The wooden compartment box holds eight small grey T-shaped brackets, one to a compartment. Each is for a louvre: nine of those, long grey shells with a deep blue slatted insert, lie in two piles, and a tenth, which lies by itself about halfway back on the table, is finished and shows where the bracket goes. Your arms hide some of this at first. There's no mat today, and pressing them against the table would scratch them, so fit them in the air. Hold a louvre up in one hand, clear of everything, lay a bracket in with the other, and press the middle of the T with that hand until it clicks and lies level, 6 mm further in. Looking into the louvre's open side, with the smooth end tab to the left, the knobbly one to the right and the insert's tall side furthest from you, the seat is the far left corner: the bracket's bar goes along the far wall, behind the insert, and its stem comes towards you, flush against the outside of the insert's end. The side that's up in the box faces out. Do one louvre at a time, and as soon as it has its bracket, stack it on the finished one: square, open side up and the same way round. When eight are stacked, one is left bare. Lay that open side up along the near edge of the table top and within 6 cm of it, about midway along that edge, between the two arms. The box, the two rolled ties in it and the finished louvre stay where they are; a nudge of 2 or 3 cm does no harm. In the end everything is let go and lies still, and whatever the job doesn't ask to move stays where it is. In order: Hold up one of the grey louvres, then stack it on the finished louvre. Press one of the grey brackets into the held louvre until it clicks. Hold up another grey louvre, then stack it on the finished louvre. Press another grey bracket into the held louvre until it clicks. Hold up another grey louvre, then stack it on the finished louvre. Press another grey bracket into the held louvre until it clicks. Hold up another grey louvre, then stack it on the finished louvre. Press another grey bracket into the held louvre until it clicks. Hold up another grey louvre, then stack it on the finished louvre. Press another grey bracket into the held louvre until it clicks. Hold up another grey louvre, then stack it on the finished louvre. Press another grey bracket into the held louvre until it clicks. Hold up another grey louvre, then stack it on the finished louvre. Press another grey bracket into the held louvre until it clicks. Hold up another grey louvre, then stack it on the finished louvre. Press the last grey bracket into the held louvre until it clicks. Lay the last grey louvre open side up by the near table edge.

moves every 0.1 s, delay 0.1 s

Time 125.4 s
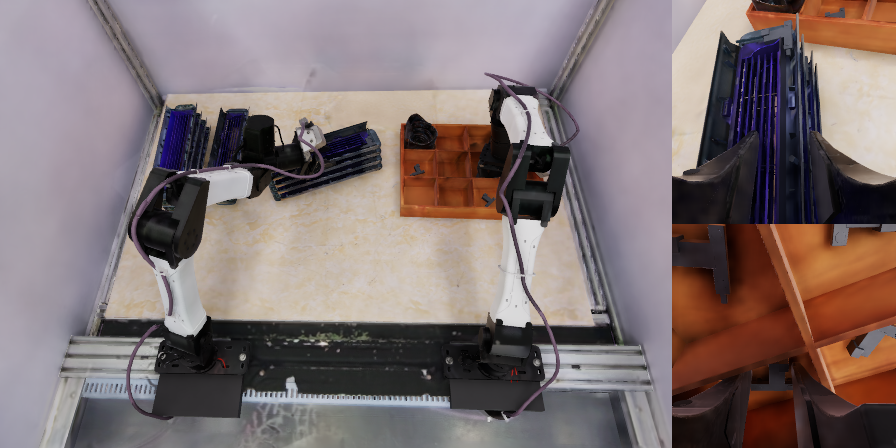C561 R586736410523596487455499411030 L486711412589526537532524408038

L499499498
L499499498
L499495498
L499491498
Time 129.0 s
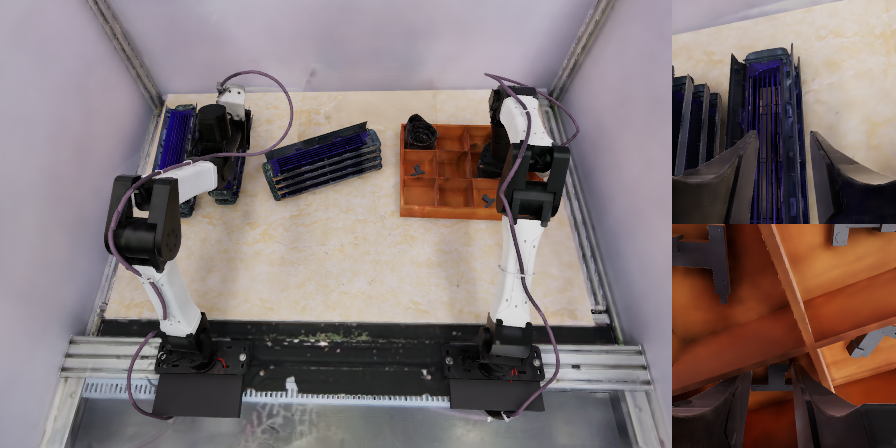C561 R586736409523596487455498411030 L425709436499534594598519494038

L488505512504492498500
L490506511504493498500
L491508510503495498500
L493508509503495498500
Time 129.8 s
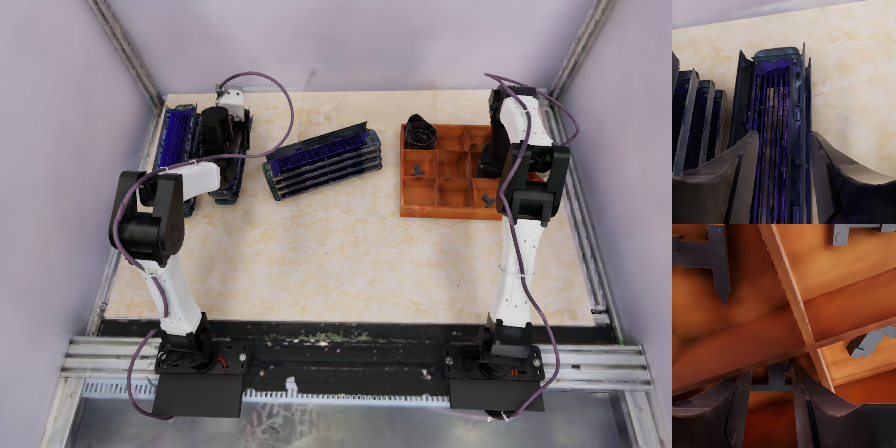C561 R586736409523596487455498411030 L424711438495532594598518499038

L493506506502497499500
L493506506502497499500
L496506505501497499500
L497503503
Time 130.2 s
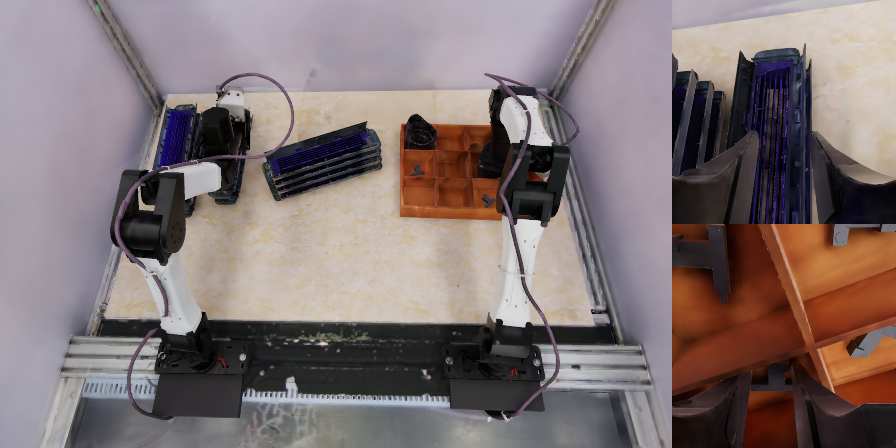C561 R586736409523596487455498411030 L424712439494532595598518500039

L497498503
L498495502
L499496502
L499497501
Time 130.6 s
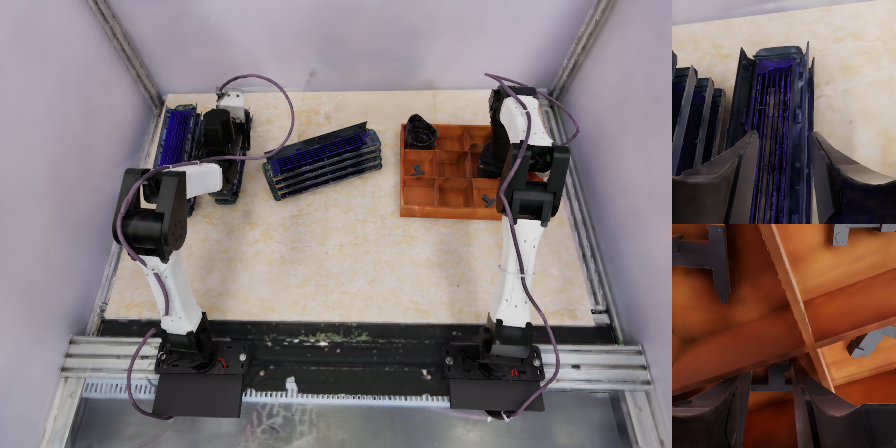C561 R586736409523596487455498411030 L423713439493531595598518502039

L499498501
hold
hold
hold
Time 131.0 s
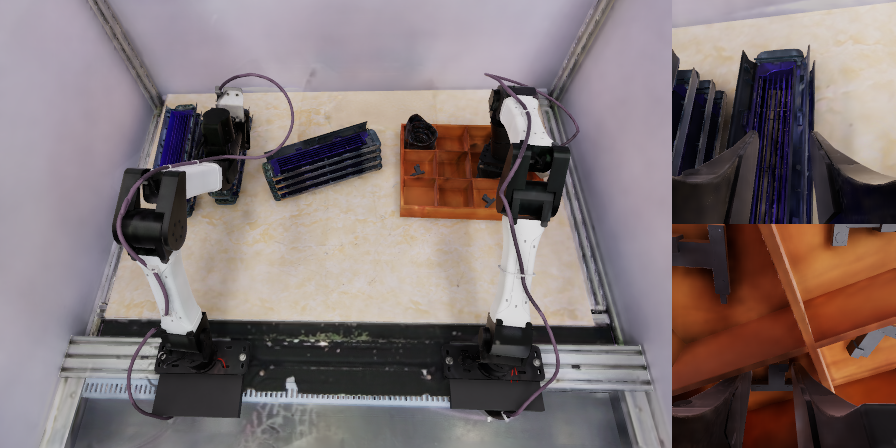C561 R586736409523596487455498411030 L423712440492531595598517502039

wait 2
L501503500499501500506
L501507499499502500506
L501516499499504500500
L502525499499505500500
L503525498499505500500
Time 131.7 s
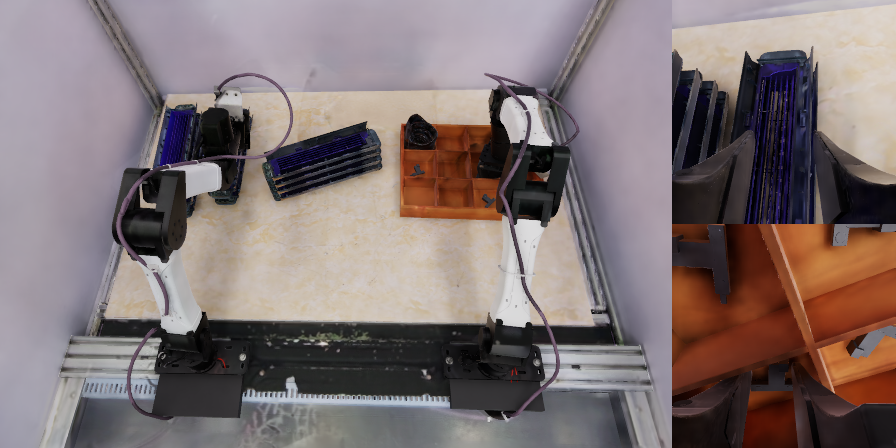C561 R586736409523596487455498411030 L422713440492529595598517503044

L505529495498506501500
L506528493498506501500
L505527493498506501500
L504525492498505501500
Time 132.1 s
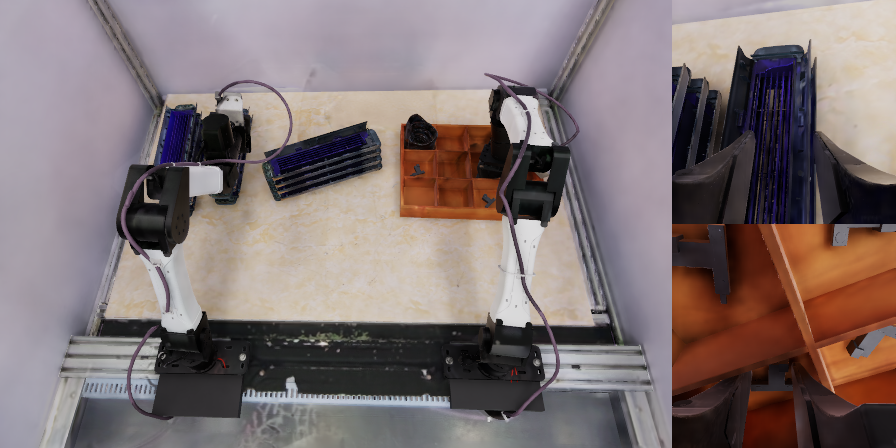C561 R586736409523596487455498411030 L422718441494529596599516501044

L504523492498505501500
L504520492498504501500
L504521492498504502500
L504523492497504502500
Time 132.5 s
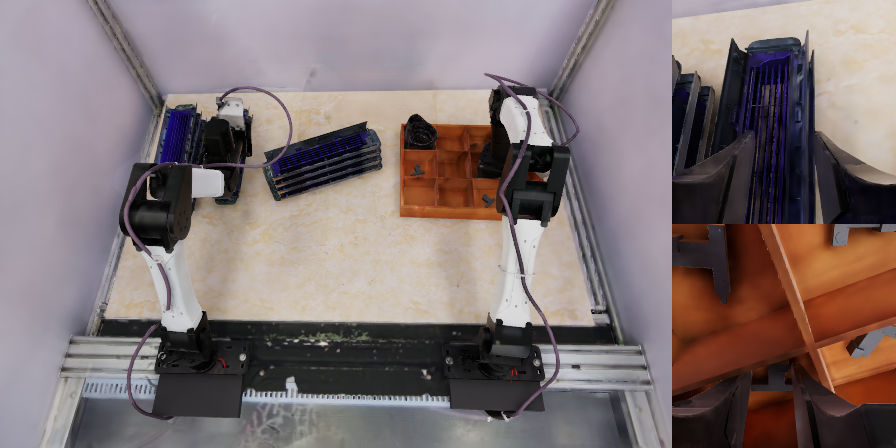C561 R586736409523596487455498411030 L422721441495528596599516500044

L504524491497504502500
L504523491496504502500
L504519491497503502500
L503516491497503502500
